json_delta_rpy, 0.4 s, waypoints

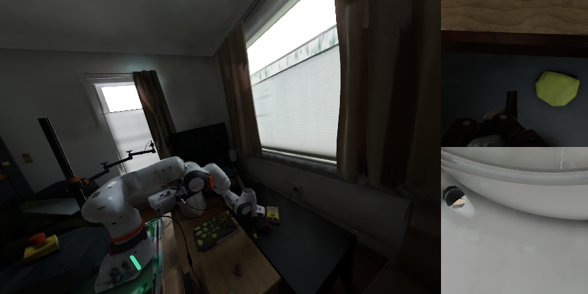R 654 0 51, 1 -1 -100, -3 100 -1, 61. Camera 255 -620 885, 37 90 -22, 89 -41 -18

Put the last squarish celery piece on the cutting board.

{"arm": {"position": {"x": 5.4, "y": 5.8, "z": -16.9}, "rotation": {"roll": 0.0, "pitch": 1.1, "yaw": 1.1}, "grip": 0.71}}
